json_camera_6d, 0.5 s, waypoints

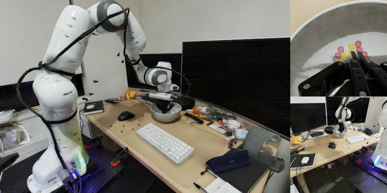R 129 119 992, 3 93 35, -87 -15 48, 8. Camera 503, -4 -94 -34
{"arm": {"position": [0.129, 0.119, 0.992], "rotation": [-0.499, 0.322, -0.804, -0.866, -0.151, 0.477], "gripper": 0.008}}

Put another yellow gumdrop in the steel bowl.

{"arm": {"position": [0.133, 0.124, 0.997], "rotation": [-0.506, 0.310, -0.805, -0.862, -0.143, 0.487], "gripper": 0.000}}
